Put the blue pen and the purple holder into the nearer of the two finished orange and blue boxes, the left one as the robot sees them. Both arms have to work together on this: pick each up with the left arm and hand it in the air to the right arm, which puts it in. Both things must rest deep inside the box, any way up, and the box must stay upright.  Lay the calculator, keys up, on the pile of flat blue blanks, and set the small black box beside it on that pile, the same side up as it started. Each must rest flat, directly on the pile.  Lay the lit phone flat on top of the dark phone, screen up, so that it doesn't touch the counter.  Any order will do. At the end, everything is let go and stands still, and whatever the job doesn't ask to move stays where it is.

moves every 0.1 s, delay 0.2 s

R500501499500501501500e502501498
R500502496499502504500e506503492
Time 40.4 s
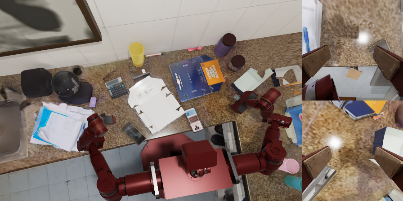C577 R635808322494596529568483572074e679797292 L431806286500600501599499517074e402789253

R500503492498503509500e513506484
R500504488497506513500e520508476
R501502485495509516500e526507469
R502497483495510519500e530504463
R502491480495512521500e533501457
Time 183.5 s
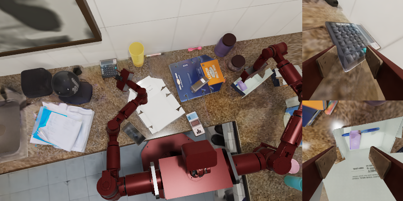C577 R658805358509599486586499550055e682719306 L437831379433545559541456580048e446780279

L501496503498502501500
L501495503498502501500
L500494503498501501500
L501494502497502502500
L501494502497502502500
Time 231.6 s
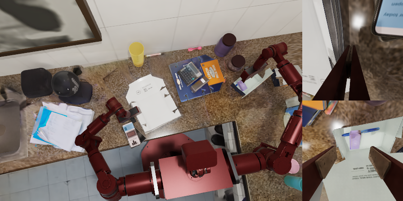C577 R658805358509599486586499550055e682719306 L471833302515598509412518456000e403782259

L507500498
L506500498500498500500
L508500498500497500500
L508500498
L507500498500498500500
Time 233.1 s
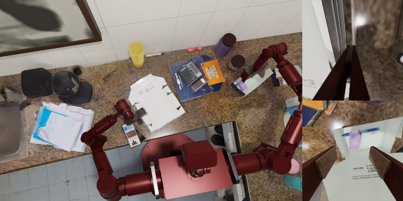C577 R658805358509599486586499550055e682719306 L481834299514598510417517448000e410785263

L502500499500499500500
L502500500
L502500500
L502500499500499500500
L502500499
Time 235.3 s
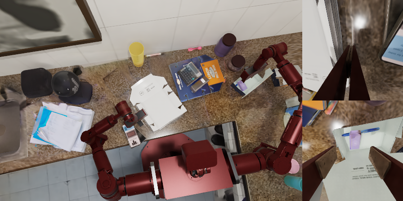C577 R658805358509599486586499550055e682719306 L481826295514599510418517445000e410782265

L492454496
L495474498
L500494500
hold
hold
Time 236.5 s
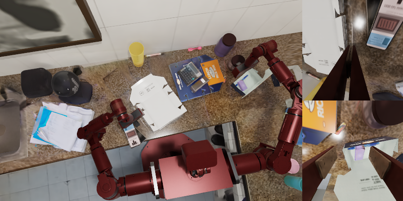C577 R640806368509600497587493549055e670721311 L477807293514598511418517445000e409772269

R351507514515497513500e421519511
R348506495512497515500e421519503
R359504479508497516500e428519495
R377502469505498515500e438517490
R407500469502499512500e453513489
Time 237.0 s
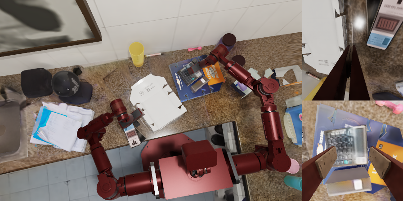C577 R565809377487596524586499550055e633729317 L477807293514598511418517445000e409772269

R445499478501498507500e473507492
R480500491500499503500e491502497
R497500499
hold
hold
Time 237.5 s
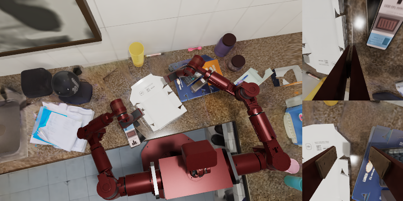C577 R531809367472592527584510553055e614734314 L477807293514598511418517445000e409772269

hold
hold
R500505500501500500460
R499510499501500500460
R499513499500500500470
R499514500500500500482
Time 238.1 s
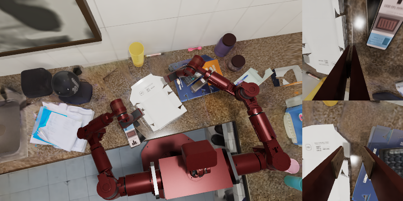C577 R531810367472592527585510552024e614735314 L477807293514598511418517445000e409772269

R500510500
R500510500
R499513500
R499513499
R499513499
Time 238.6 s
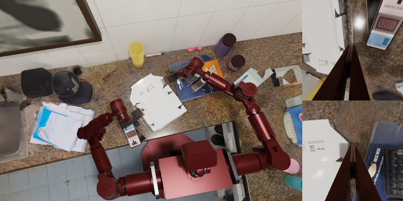C577 R531817367472592527585510552000e614738314 L477807293514598511418517445000e409772269

R499513500
R499513500
R500514499e500514500
R500514499e500514500
R500512500
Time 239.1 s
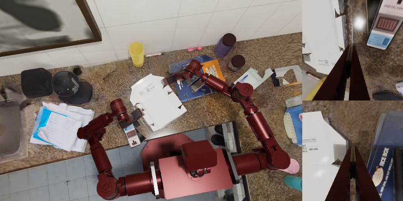C577 R530824367472592528585510552000e613743314 L477807293514598511418517445000e409772269

R499512500
R499513499
R499509499
R499508500
R500510500
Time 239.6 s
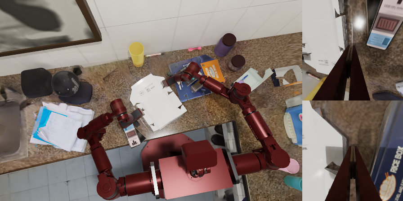C577 R530831366472592527585511551000e612748314 L477807293514598511418517445000e409772269

R497507497
R495502495
R494500494
R494500494
R494500494e498506498
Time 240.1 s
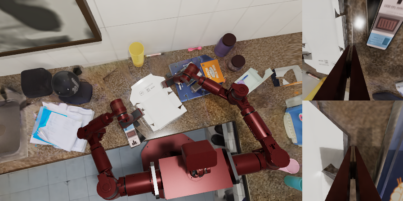C577 R529834365472592527585510551000e611750313 L477807293514598511418517445000e409772269

R494500494e498507498
R495500495
R494500495
R500500499
R505498502
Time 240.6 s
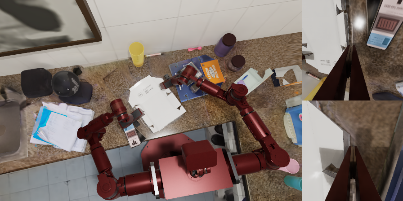C577 R525834363472592528585510552000e609751312 L477807293514598511418517445000e409772269

R506488503
R506480504
R504468503
R503459502
R501452502
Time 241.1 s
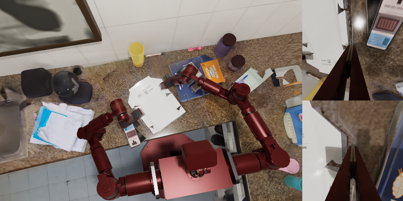C577 R527828362472592528585510552000e611748313 L477807293514598511418517445000e409772269

R501449501
R500469501
R500492501
Re501505501
hold
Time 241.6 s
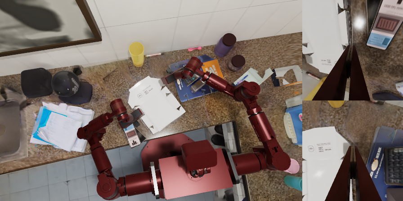C577 R527807363472592528585510552000e613736314 L477807293514598511418517445000e409772269

hold
hold
hold
hold
hold
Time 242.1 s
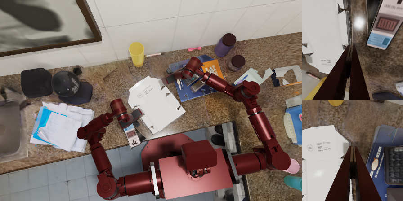C577 R527808363472592528585510552000e613737314 L477807293514598511418517445000e409772269

R502494498500500500540 L497494498500500500540
R504488495500500500540 L494488496500500500540
R505487494500500500540 L494486495500500500540
R505486494500500500534 L494486496500500500534
R505487495500500500517 L494487496500500500517
R504488495 L494488496
R503490496 L496491497
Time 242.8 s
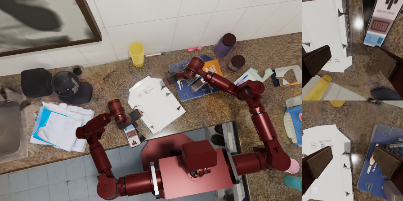C577 R529802360472592527585510552072e616734315 L475801291514598510418517445073e408769270

R502492497 L497493498
R501496499 L498496499
hold
hold
hold
